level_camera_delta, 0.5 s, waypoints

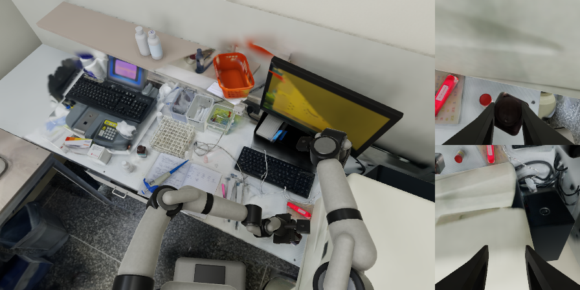R 372 722 314, 32 94 -13, 53 -6 85, 36. L 300 963 149, 75 64 -17, -19 -4 -98, 26. Camera 1128, 1 88 48, 100 -1 0

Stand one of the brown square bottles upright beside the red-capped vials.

R500500500500500500501 L500524475506507505474
